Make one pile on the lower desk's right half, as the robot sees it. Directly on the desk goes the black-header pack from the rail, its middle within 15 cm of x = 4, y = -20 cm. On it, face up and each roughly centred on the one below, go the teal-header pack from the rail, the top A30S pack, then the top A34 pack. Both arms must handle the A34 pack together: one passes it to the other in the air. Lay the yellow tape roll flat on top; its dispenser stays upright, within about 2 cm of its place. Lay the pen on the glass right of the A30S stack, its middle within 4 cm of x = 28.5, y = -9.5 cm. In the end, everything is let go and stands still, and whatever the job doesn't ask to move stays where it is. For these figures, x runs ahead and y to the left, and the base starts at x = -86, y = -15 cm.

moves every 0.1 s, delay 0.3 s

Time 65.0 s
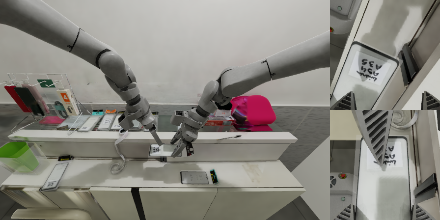C534 R511625347456590501502500600071e607507301 L494615362531594515451503587081e433476299 E500533

L477505554502473504500e515520519
L476507545500473503500e515522519
L478508535498473502500e515523518
L481509525496475502500e516525517
L485510514494477502500e516525516
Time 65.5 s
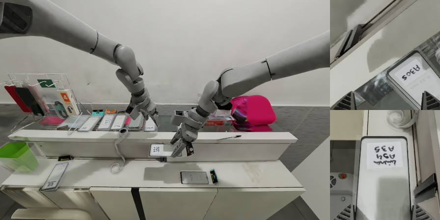C534 R511625347456590501502500600071e607507301 L484615392516593532416495555081e439484306 E500533

L490511505492479501500e516525515
L495511499492481500500e515525513
L499511495492484499500e513523511
L503509492492487499500e512522510
L505507490492490498500e511520508
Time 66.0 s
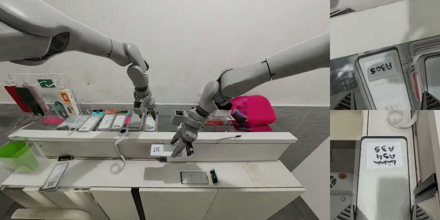C534 R511625347456590501502500600071e607507301 L477617400502596527401497516081e446494313 E500533

L505507490493493498500e509517506
L504506493495495499500e507513505
L505504495497497499500e505509503
L503503496e502504502
L502502498
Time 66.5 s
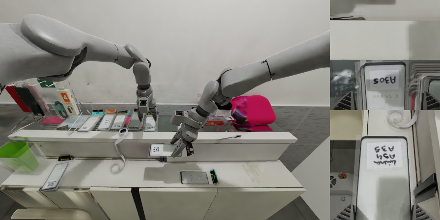C534 R511625347456590501502500600071e607507301 L478619397500599516400500498081e451502316 E500533

hold
L502500500
L502501500
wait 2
R510497507500501499500e503498497
R537491524501504496500e511494490
R574481542502509493500e521489479
R604471550502513492500e528486469
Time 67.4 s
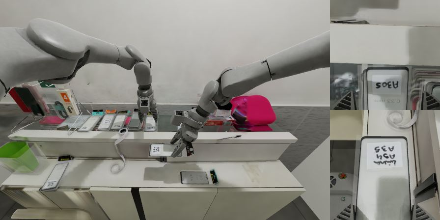C534 R512625348457590501502500600071e609507299 L479620396501599515400501498081e451503317 E500533

R620463545501516492500e531488462
R621459532500518493500e530492460
R610462516499517495500e526496463
R587470504498515497500e520499469
R553479500499510499500e512500481
